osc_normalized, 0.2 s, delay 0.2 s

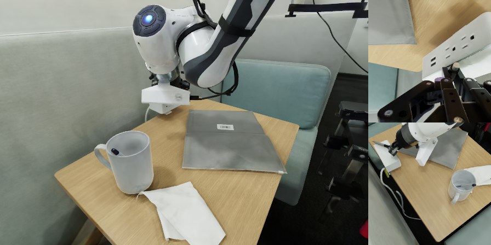R 706 -25 96, 28 -63 -72, 91 41 -1, 12. Camera 350 491 353, 44 -73 -52, -86 -51 0

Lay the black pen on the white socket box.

[-0.004, -0.003, 0.000, 0.000, 0.000, 0.000, 1.00]
